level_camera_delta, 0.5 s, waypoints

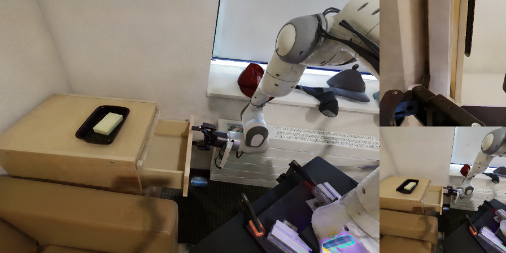R 33 567 604, -100 -5 7, 5 -100 0, 90. Camera 525, 4 65 76, 100 -6 0

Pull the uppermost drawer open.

R574509493500499497499
